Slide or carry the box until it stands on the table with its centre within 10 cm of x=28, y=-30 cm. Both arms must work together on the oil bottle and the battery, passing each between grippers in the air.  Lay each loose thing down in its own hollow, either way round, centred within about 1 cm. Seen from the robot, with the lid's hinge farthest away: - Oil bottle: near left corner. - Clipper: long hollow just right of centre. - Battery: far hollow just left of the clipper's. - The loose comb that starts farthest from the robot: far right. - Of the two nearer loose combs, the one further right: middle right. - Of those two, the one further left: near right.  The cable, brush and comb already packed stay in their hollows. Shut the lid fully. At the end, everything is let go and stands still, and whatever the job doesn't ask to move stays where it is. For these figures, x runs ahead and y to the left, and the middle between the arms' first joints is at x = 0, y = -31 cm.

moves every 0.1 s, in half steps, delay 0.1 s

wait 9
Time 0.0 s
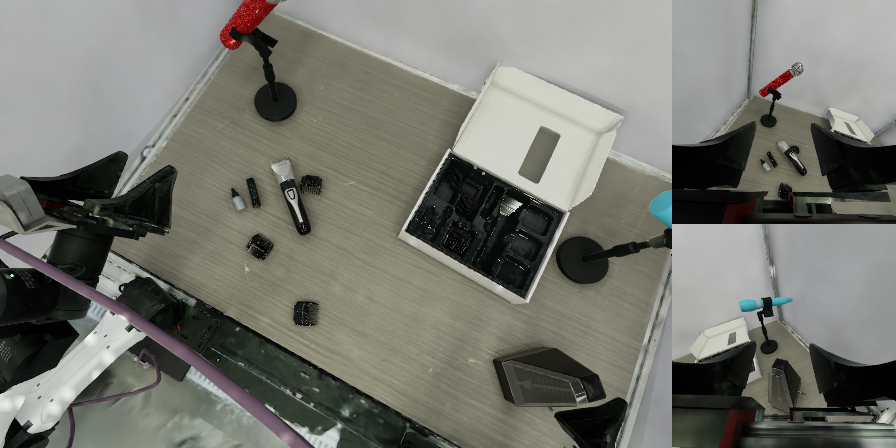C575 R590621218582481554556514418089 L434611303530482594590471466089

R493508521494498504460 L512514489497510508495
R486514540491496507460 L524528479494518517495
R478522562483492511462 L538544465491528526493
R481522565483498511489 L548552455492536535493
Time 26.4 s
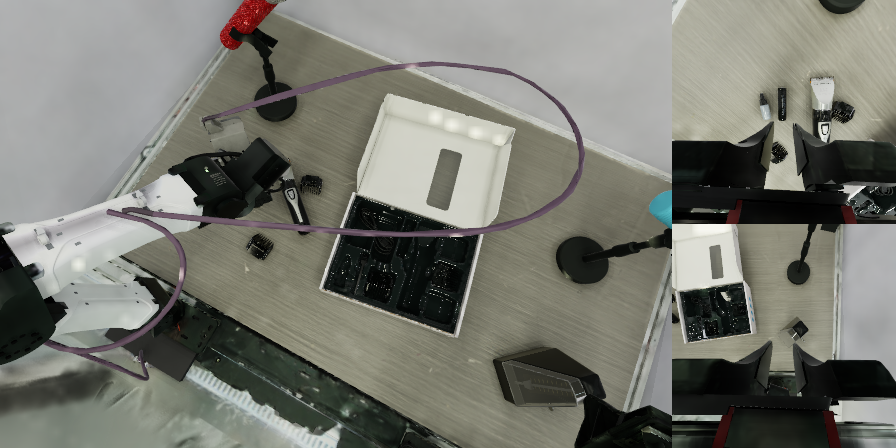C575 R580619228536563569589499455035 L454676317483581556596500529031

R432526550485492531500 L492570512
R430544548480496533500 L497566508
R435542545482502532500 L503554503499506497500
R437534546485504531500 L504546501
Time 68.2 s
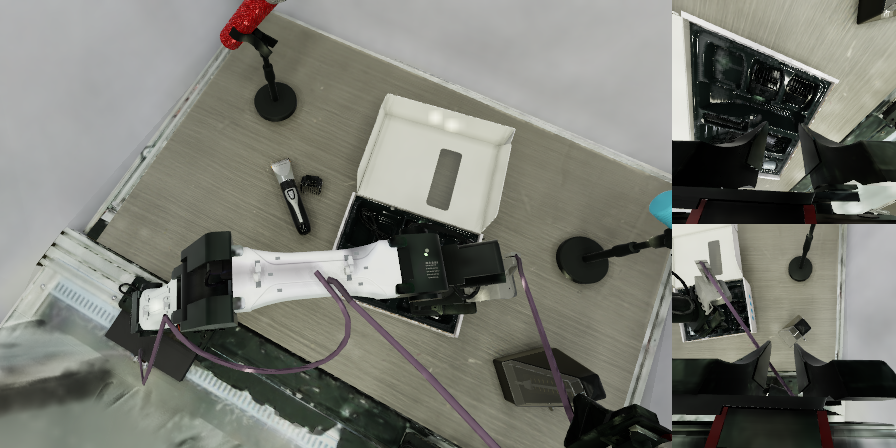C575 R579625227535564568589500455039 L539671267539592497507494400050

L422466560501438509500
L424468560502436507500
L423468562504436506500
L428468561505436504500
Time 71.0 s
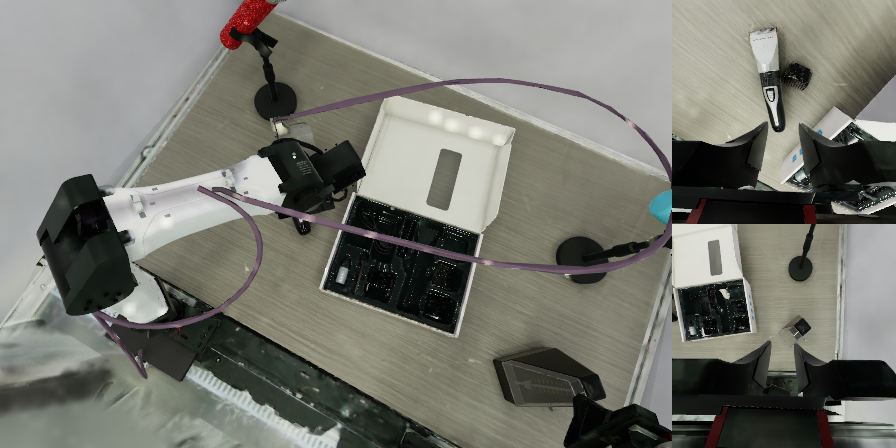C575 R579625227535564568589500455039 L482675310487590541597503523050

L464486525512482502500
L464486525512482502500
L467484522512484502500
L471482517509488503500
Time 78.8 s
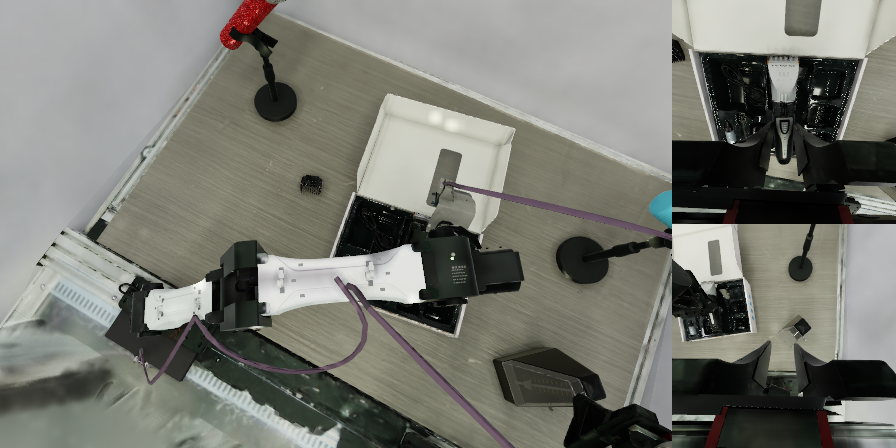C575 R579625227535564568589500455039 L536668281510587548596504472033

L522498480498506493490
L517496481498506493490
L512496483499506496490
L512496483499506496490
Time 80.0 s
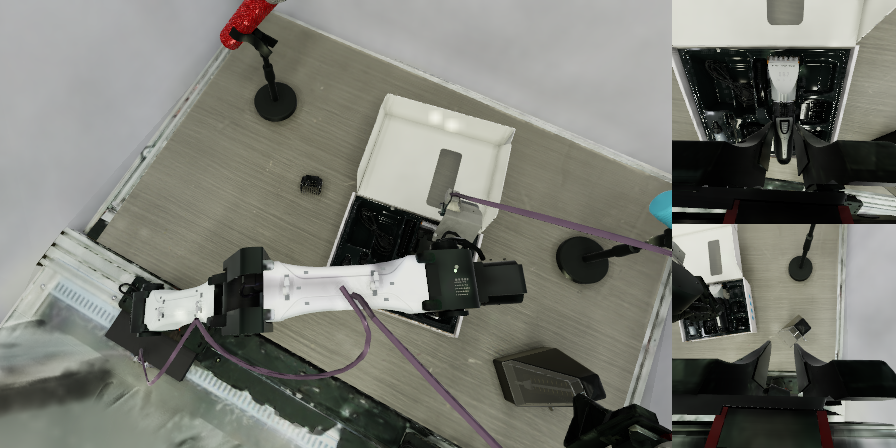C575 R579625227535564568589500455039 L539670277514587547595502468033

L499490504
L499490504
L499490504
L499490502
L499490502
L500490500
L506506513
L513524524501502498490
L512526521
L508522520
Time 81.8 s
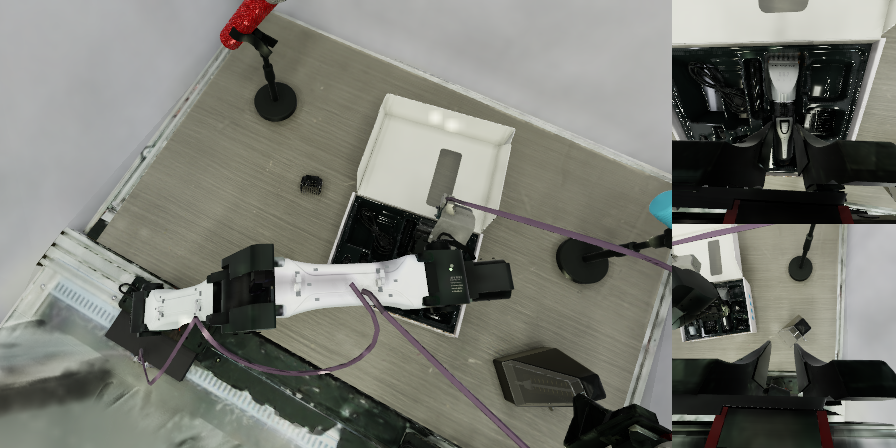C575 R579625227535564568589500455039 L539680279513587547594504467033

L507502509
L506498508
L504496508499498497514
L501496509499498497510
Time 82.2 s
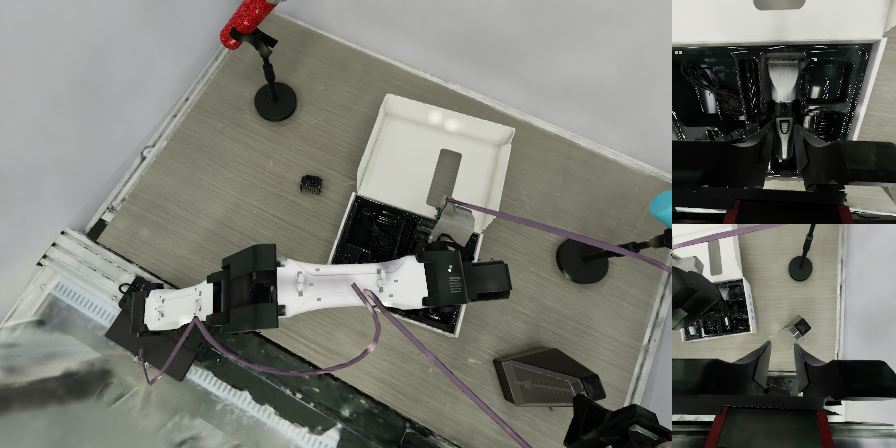C575 R579625227535564568589500455039 L540681279514587547594502467033

L501496509499498497510
L501498509
L497508508
L497514503
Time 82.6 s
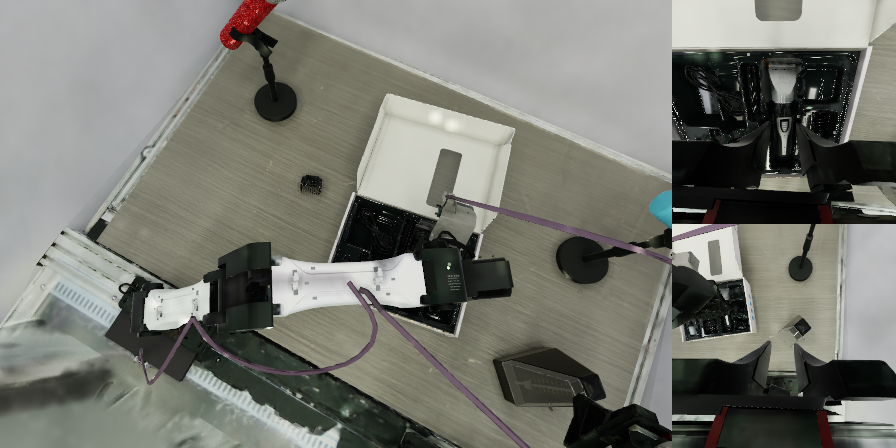C575 R579625227535564568589500455039 L541679280517587547595500467042

L496490499
L497466497
L496438499
L493420502
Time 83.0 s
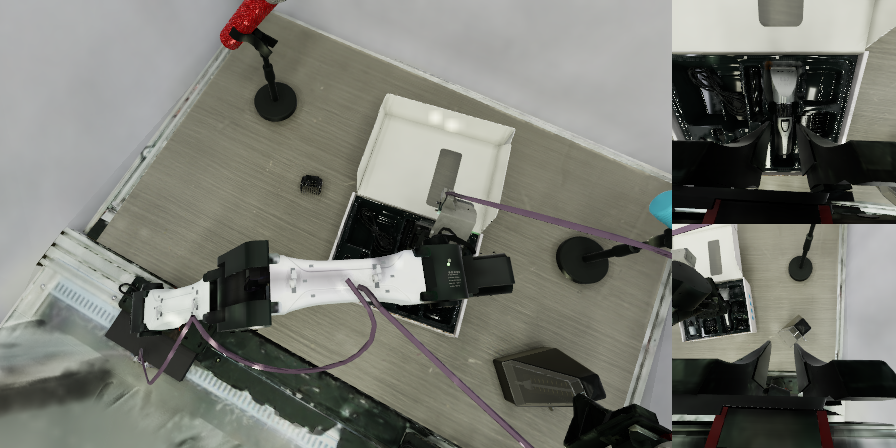C575 R579625227535564568589500455039 L541675280518587547595498468042

L474430508500500511525
L454450516502498518525
L439472523503498522518
L434476530505496523500
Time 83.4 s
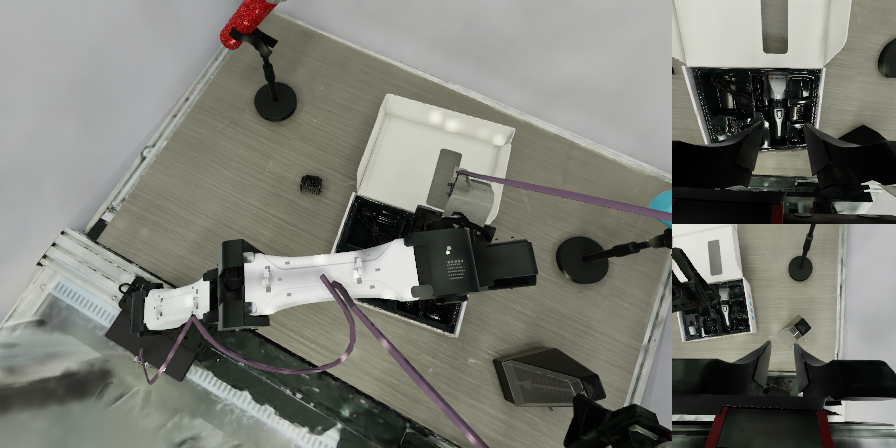C575 R579625227535564568589500455039 L542658282523585548594492468067

L434464536506496519500
L433442540509494512500
L433428546511494504500
L428422553513494500500
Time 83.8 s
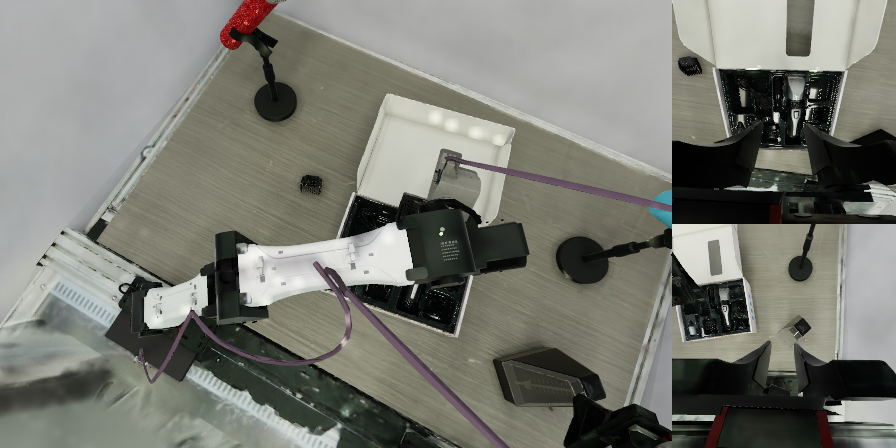C575 R579625227535564568589500455039 L534656286515586548595500470067

L422442560514494503500
L427464563515492501500
L434488566515492501500
L441498566515492499500
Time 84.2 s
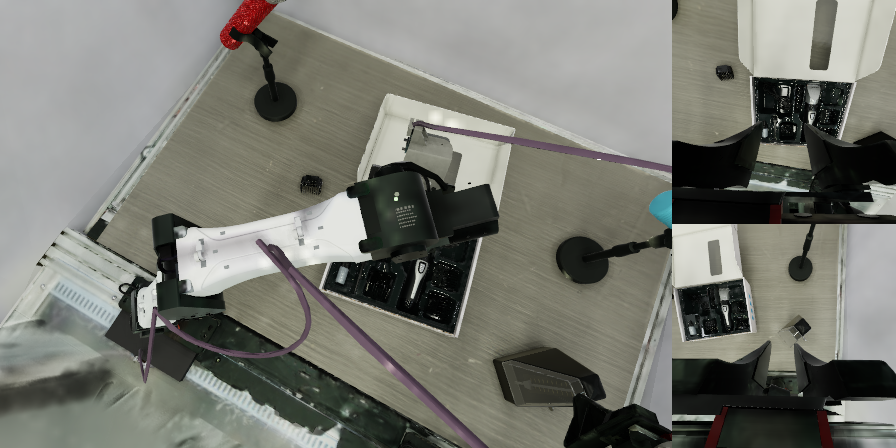C575 R579625227535564568589500455039 L521646294513585551596501474067

L447498566516494497500
L448496569518494496500
L448494569519494494500
L448494571519494494500
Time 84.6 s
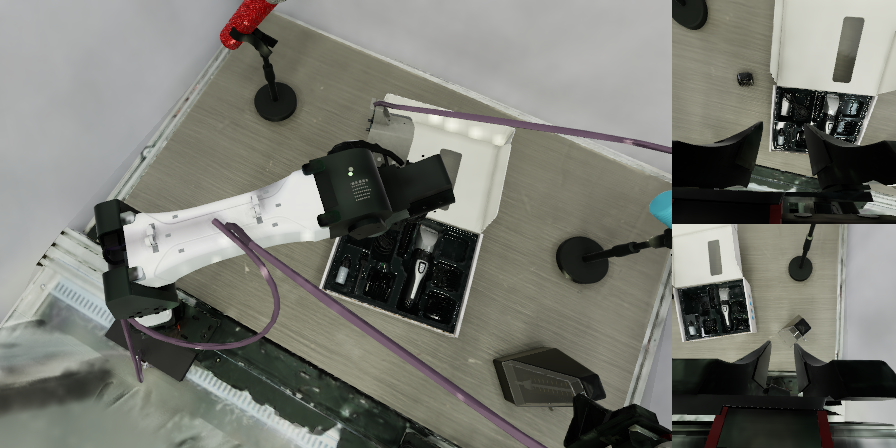C575 R579625227535564568589500455039 L510646303511583555597502478067

L448502569518494496500
L450510569518494496500
L453526566516494497500
L457538563516494497500
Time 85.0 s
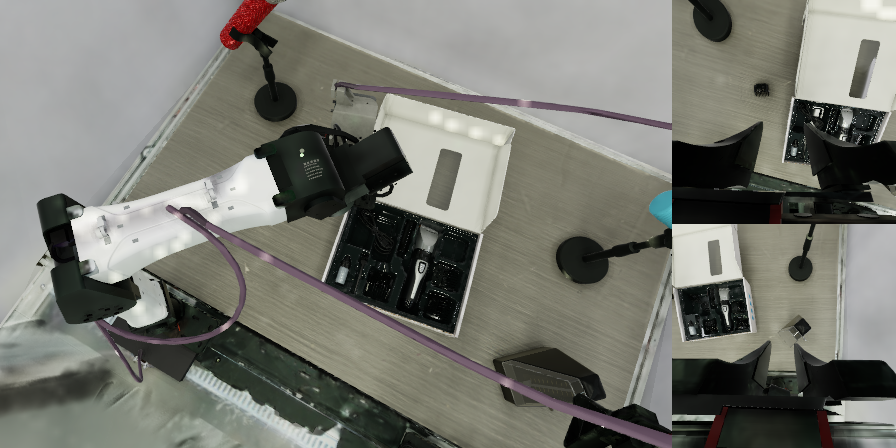C575 R579625227535564568589500455039 L499647311510580559598502481067

L464548560516496497500
L473556554517496495500
L480560550515498495500
L488562547515498495500
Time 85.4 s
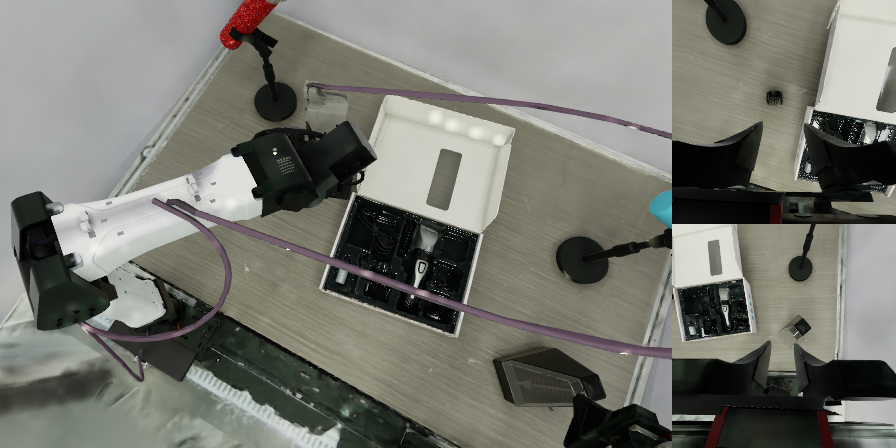C575 R579625227535564568589500455039 L490656318508578562599503484067

L499540538513498494500
L503536533513498494500
L505530529511498493500
L499536527510498495500
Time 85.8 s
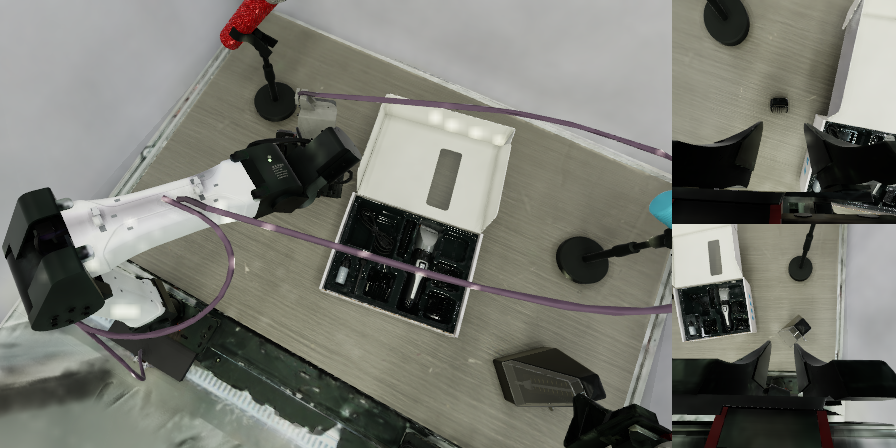C575 R579625227535564568589500455039 L487665322508576564599502485067

L495532526508498496500
L500526523508498496500
L503520520508498496500
L505520517508498496500
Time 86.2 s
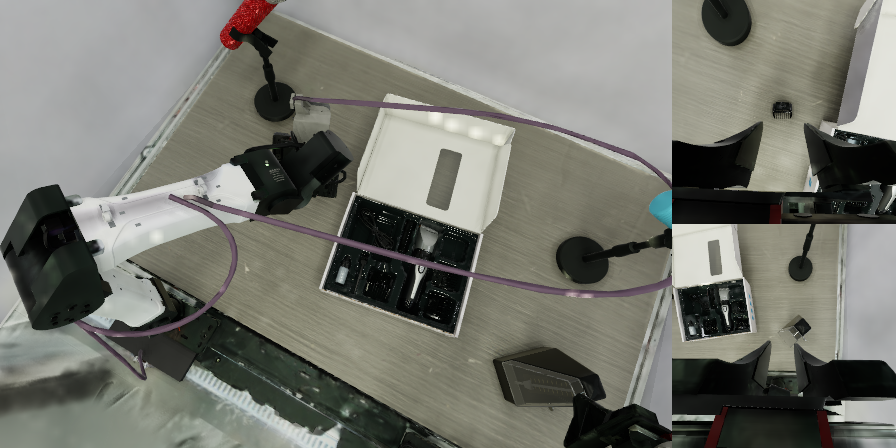C575 R579625227535564568589500455039 L485670324508575566599502486067

L501520515
L499522515
L498520516
L499520515
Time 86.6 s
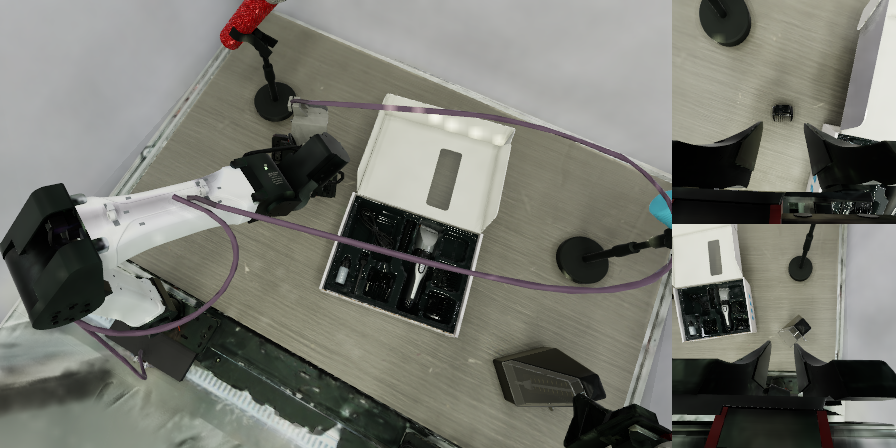C575 R579625227535564568589500455039 L485672325509574567599501486067

L502516511
L504514508
L504512506
L502512505
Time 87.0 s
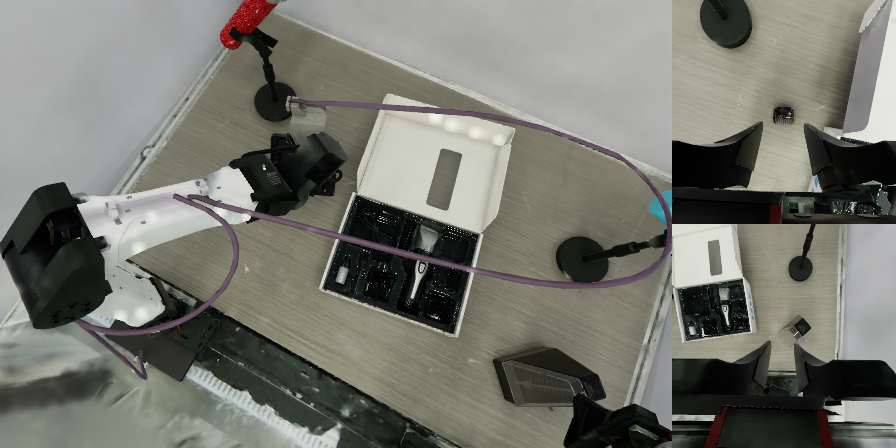C575 R579625227535564568589500455039 L484673326509573568599500487067

L502514505
L501514504
L501514503
L499514502
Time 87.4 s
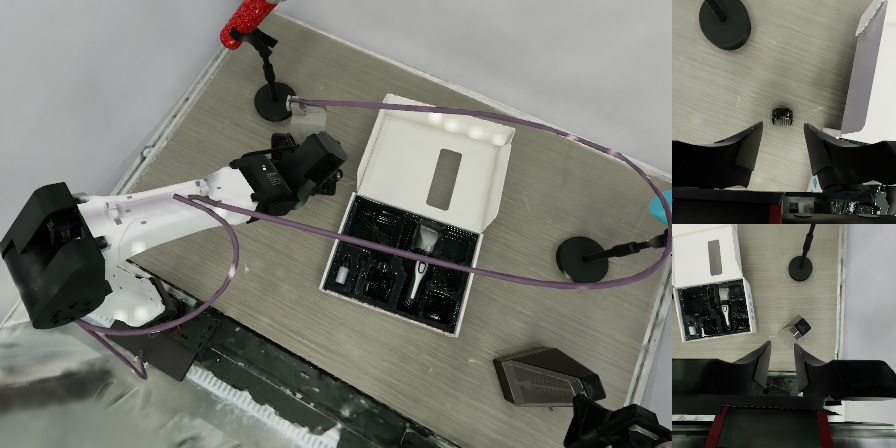C575 R579625227535564568589500455039 L485672327510572568599499486067

L497512501
L496508501
hold
hold
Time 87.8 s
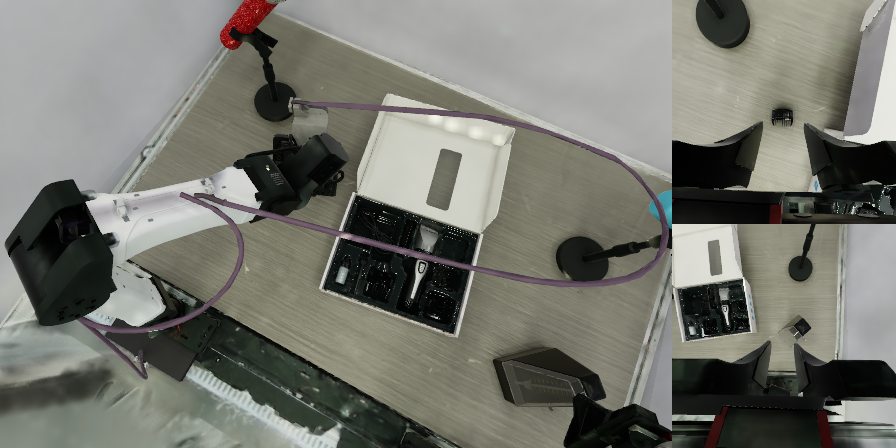C575 R579625227535564568589500455039 L485674327509573568599500486067

hold
hold
hold
L499516502
L499532504
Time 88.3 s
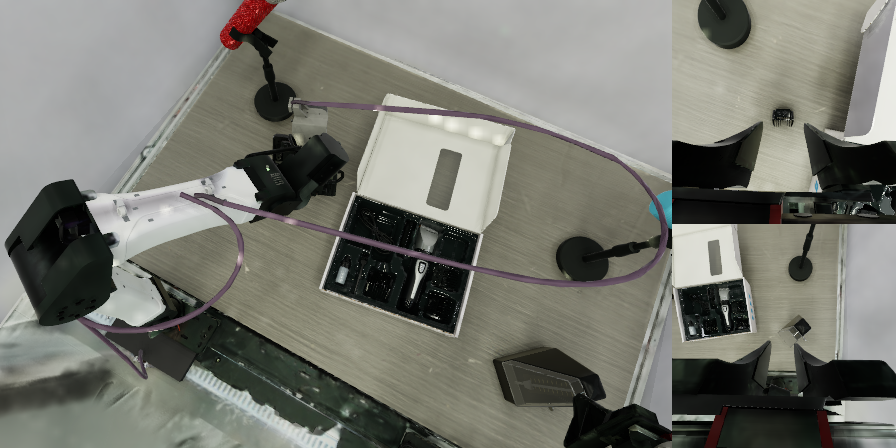C575 R579625227535564568589500455039 L485674327509573568599500487067

L500548506500504500500
L500556511
L507550511
L514544509502504494500
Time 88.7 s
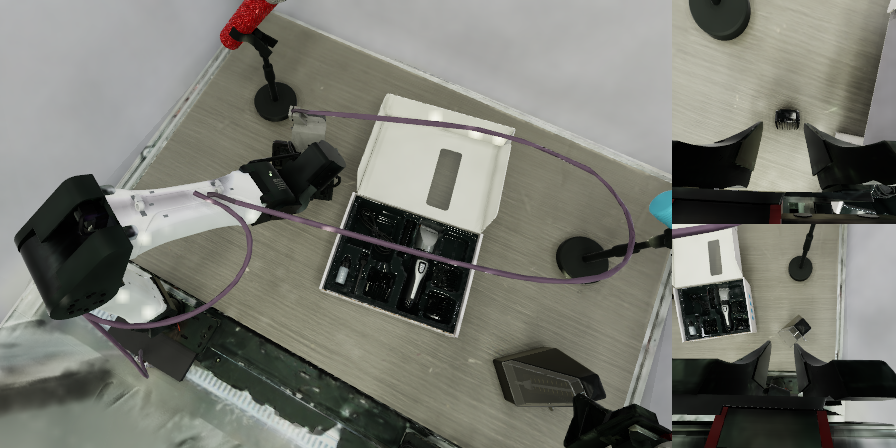C575 R579625227535564568589500455039 L483682327507574567599503487067

L519532507503504492500
L518526504501504492500
L516516503501504492500
L516510503500502494500
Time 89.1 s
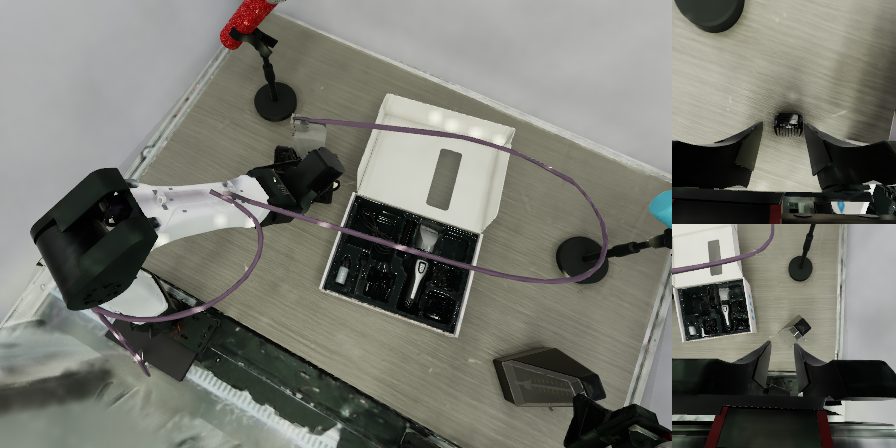C575 R579625227535564568589500455039 L483688328507573568599503486067

L515506501500502494495
L513504498499502496495
L511502498498502495493
L511500498498502495493
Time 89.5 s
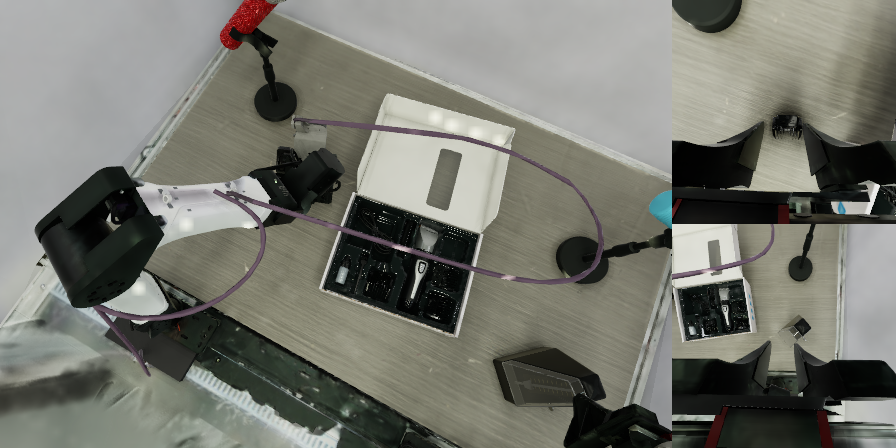C575 R579625227535564568589500455039 L483689328508572569599503486062

L510502497498502495493
L510502497498502495493
L510502497497502497493
L508502496497502497493
